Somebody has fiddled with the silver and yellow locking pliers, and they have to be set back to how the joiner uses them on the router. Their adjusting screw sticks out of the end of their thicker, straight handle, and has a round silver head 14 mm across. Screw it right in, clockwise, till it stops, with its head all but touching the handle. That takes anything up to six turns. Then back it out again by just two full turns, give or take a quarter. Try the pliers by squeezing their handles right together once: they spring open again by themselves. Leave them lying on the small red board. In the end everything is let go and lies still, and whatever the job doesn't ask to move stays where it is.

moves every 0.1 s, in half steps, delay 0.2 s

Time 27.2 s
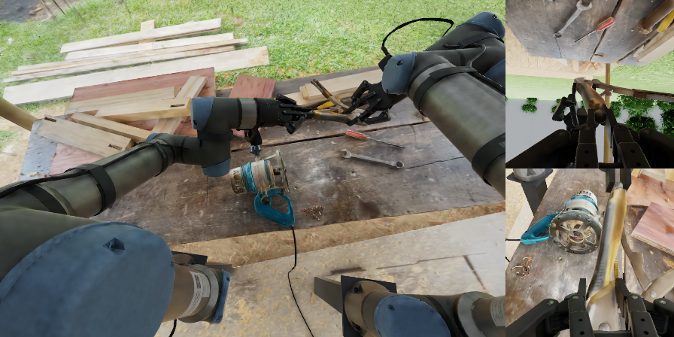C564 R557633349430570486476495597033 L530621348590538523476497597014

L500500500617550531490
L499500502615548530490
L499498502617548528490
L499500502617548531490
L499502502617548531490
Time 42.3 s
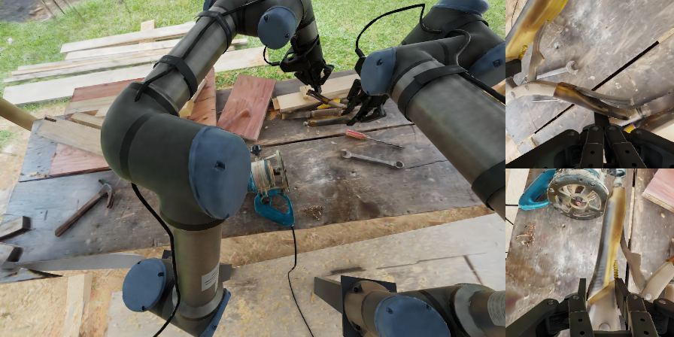C564 R558634349460591490475500597033 L543635382536590476423543547000

R466502519499514502490 L396422485512496505510
R453506526499518502490 L386436469518494507500
R429508540500528500490 L374454451519494508505
R418510547499532502490 L374456451521494506508
R396512557499540502490 L374460449521494506515
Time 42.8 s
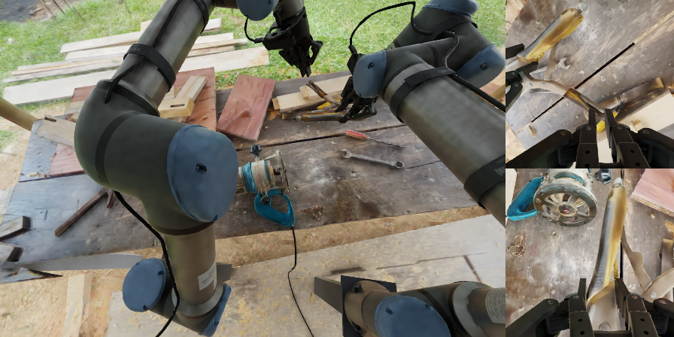C564 R552634353458591494484500599033 L527619384534593484420537548012

R388512564497544503490 L374464449521494506508
R380512567499548502490 L374466446521494506515
R383512567499548502490 L374466446521494506508
R382510569499548502490 L374468446522494508516
R382510569499548502490 L374468446521494509509
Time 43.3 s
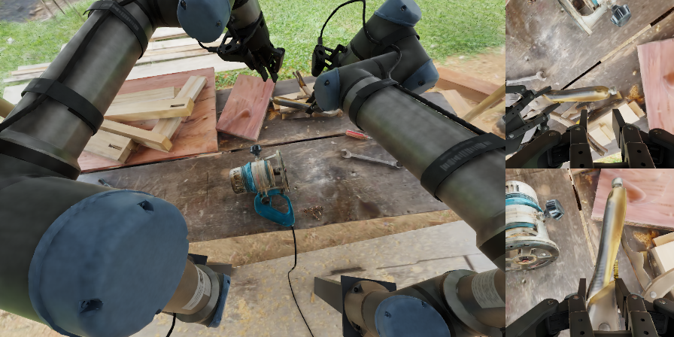C564 R529636367457590507517501598033 L499611372529596500417525549032

R382514569499548502490 L374470446521494509516
R382516569499546502490 L375470444521494506508
R383522570499546502490 L375470444521494506515
R385526568499548502490 L374470446521494506508
R387538565499548502490 L374470446521494509516
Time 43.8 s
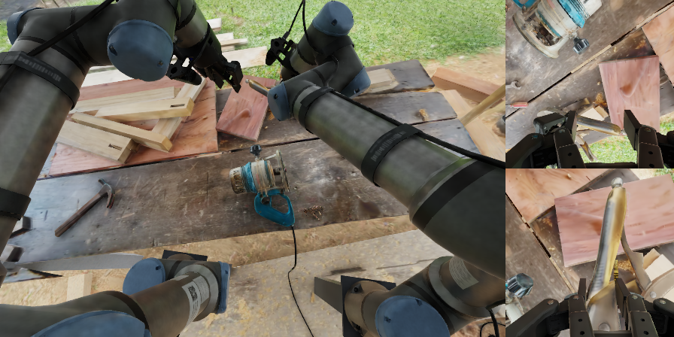C564 R500640384462590523555502583033 L468603357523596519413511548052

R388544564500548503490 L372470445521494509508
R403564555500544503490 L373468443519494508516
R417578548499540502490 L373470443521494506508
R440588536499532502490 L384472446519494505515
R450582529499526502490 L390474451518494507506
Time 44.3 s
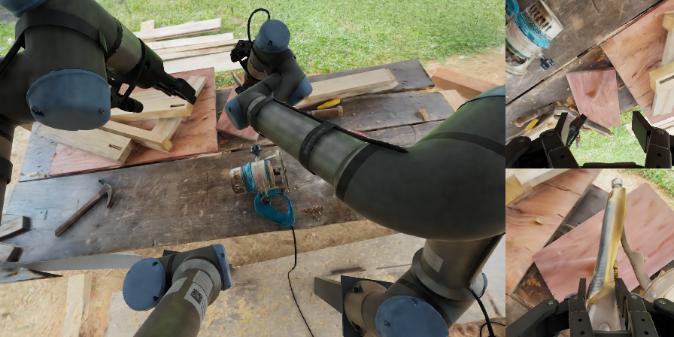C564 R478650396470589534580504560033 L442597346516593533411500545072

R466568519500520500490 L411478461513496506510
R470556517500516500490 L426484468512496505500
R480536512500510500490 L452490479509498502505
R486524507500506500490 L467492486506498502500
R493508502 L487496494
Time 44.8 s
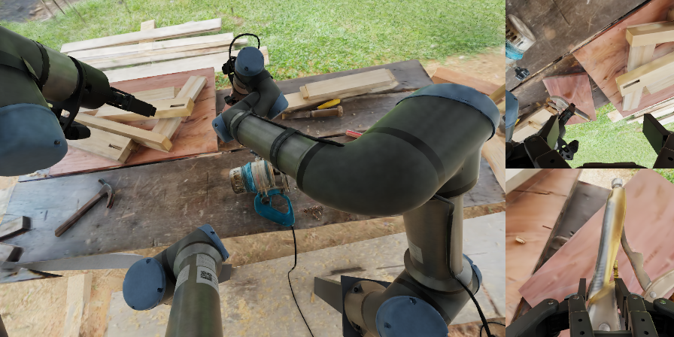C564 R469666402477590538589504545033 L421592336511589544409491541087

R496504502 L494500498
hold
hold
hold
hold
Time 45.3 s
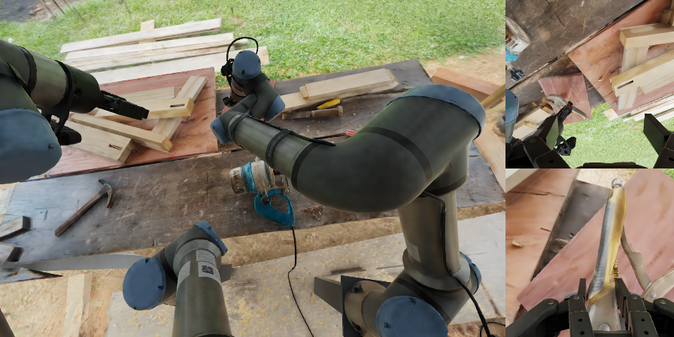C564 R468667403477590538590504543033 L418591335510588546409489540088

R500510500
R500516500
R500534503
R500548503503500500490
R500552503
R502546501
R498532499
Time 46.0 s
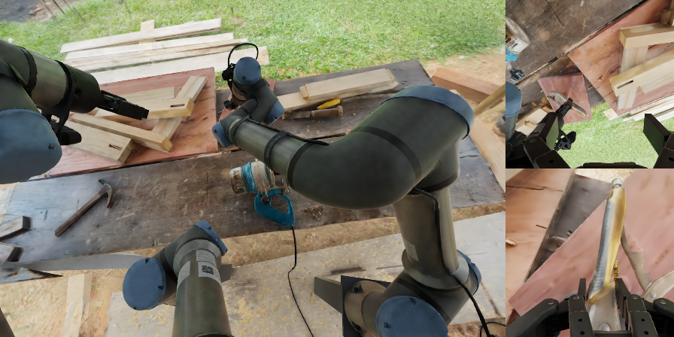C564 R468673403477589539590504543033 L418591335510588546409489540088

R500526497
R500518497
R498518499
R500512500
R500508500
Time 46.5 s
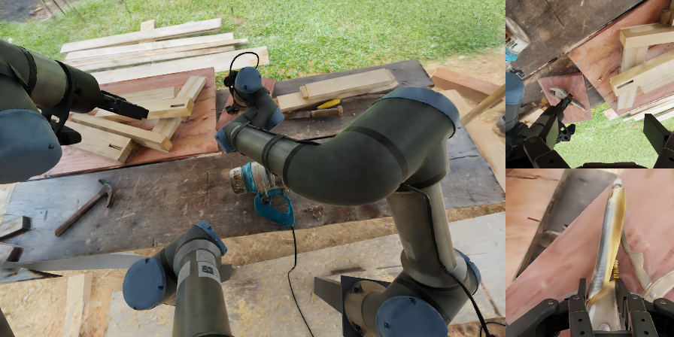C564 R468680403477589539590504543033 L418591335510588546409489540088

hold
hold
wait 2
R501502498500500500514
R501502498500500500512
R500502500500500500512
